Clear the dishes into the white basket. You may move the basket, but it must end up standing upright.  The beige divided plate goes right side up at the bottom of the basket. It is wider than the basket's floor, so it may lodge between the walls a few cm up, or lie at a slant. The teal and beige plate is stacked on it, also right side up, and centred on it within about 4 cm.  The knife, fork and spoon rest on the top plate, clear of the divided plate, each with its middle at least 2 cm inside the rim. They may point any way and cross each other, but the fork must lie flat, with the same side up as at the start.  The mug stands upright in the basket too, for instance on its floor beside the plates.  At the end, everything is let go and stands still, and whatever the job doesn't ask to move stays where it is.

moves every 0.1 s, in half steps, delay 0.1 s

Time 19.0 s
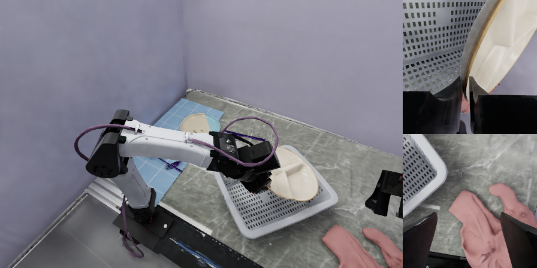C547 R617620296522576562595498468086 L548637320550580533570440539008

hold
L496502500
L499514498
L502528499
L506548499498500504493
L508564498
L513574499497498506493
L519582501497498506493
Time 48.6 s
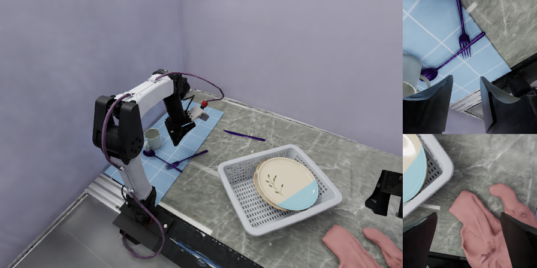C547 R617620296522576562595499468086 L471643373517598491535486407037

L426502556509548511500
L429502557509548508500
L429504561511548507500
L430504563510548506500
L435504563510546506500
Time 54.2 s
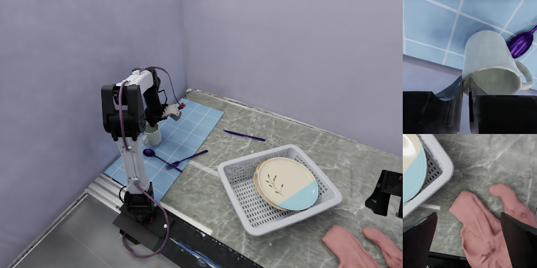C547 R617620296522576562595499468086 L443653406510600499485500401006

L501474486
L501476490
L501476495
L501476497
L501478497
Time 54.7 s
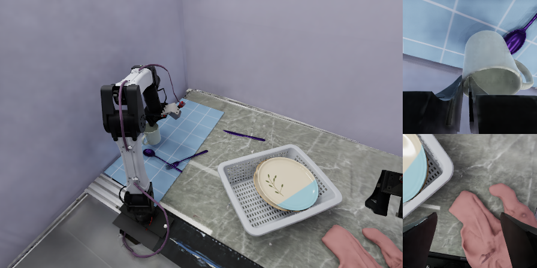C547 R617620296522576562595499468086 L443651404510599496485498401006

L501484497
L501490497
L501492497
L500492500
L501492502
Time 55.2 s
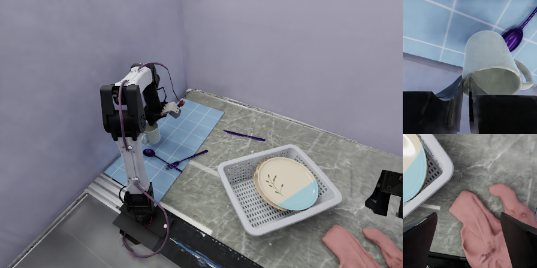C547 R617620296522576562595499468086 L443649404510599496485497401006

L501492502
L501492502
L499492503
L499494503
L499494503
L501496502
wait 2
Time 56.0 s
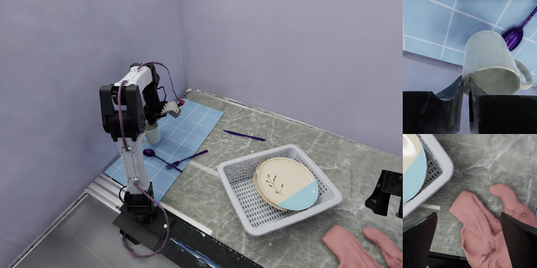C547 R617620296522576562595499468086 L443648404510599497485498401006

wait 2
L517494486501494497494
L533484469501490495494
L550476451502484492494
L567474432500480491494
L573482431498478488494
L573488431495476487494
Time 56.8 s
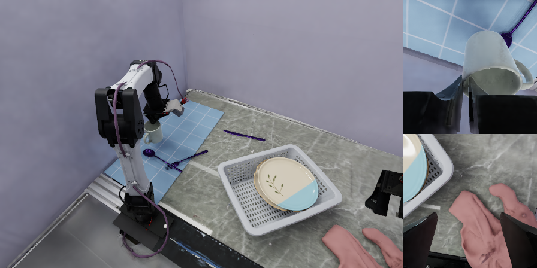C547 R617620296522576562595499468086 L449642398511599502490504401006

L569494428494474485494
L570494425492472486494
L555500443493476488494
L557498447493478488494
L560500443490478487494
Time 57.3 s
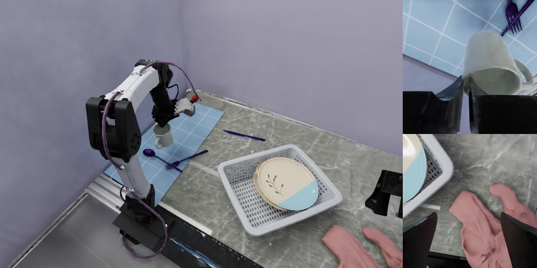C547 R617620296522576562595499468086 L461635387517598508501508400006

L570500433490478487494
L560504443490482490494
L560500443490482490494
L560502443488480491494
L570500437488480491494
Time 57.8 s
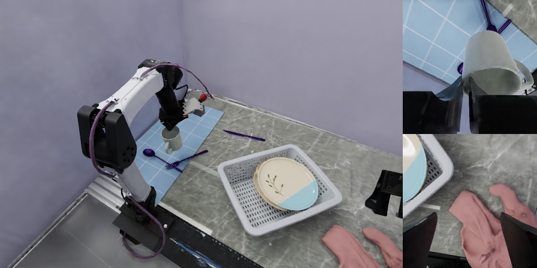C547 R617620296522576562595499468086 L470631378520597510508508401006

L557506447488484491494
L554502446489484493494
L557504447487482494494
L569500440487484494494
L558502453488486495494
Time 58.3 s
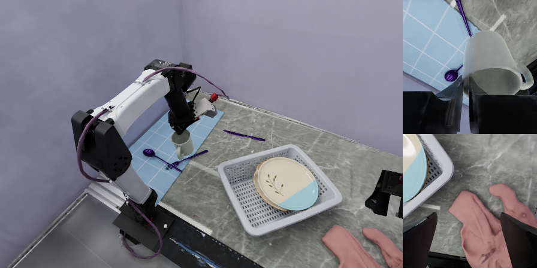C547 R617620296522576562595499468086 L481627368524596510514506401006

L554496458491482496494
L557490458493480495494
L570480453496482493494
L562484463497486495494
L561484465497484495494
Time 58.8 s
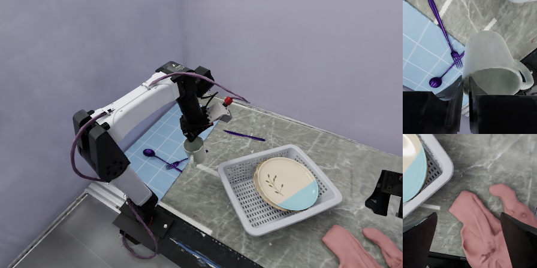C547 R617620296522576562595499468086 L494624356527596507517502401006

L561486465497480495494
L573484458497480495494
L564492468496484498494
L569502472496482500494
L577514477493482504494
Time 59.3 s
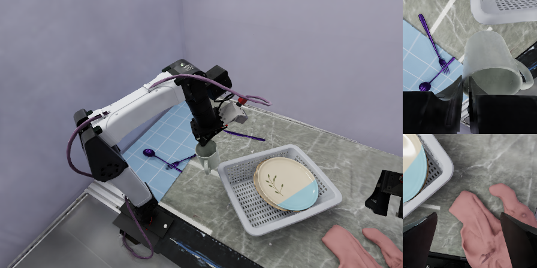C547 R617620296522576562595499468086 L502618348530595508521502402006

L590518472493484504494
L599526471493486504494
L592530480495484503494
L584532489497484502494
L575532494498486501494
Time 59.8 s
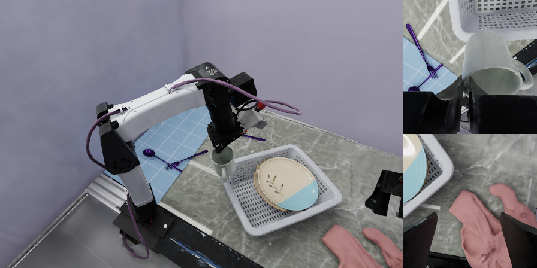C547 R617620296522576562595499468086 L514619342527596507525500403006

L564526500500488500494
L561524502501492497494
L560522505501492497494
L558524504501494497494
L558526504501494497494
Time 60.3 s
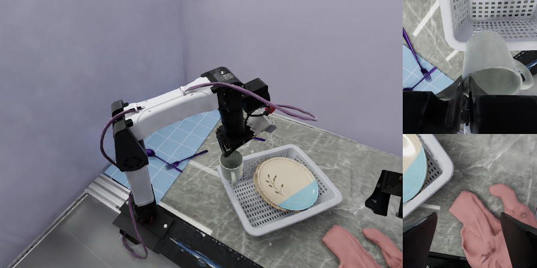C547 R617620296522576562595499468086 L520621340525597507529499404006

L555526503
L553526504
L556524505
L551524505
L547522505
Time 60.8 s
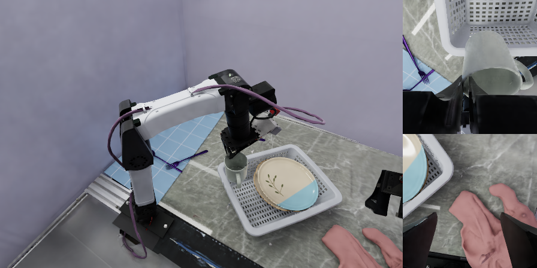C547 R617620296522576562595499468086 L523622339524597507530499405006

L542520508
L539520508
L539520508
L536518507
L526510506
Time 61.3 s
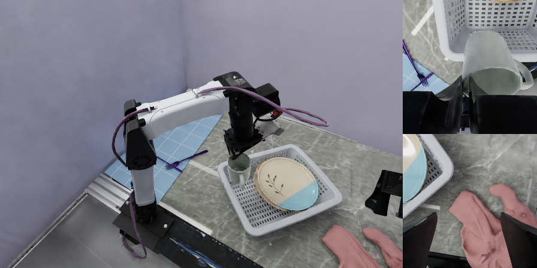C547 R617620296522576562595499468086 L527625339524597507531499405006

L514500504
L504494502
L500496500
L497498499
L495498499
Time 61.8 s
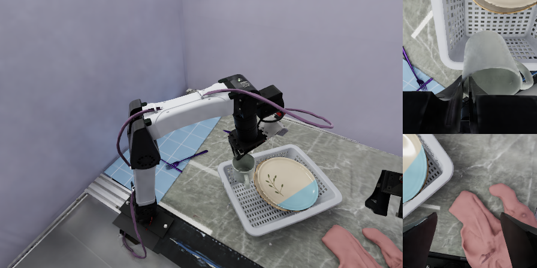C547 R617620296522576562595499468086 L529626340525596508531499405006

L495498499
L495498499
L496498500
L496498500
L495498499
L495498499
L495498499
L496498500
L497498499
L496498500
L496498500
L497498499
L497498499
L497498499
L497510499499500503494
L500520500499500505494
L502538503498500508494
L505558504497500511494
L507576505495500512494
L514586508495500512494
L522590510497500511494
L528594509495500512494
L530600508496500514494
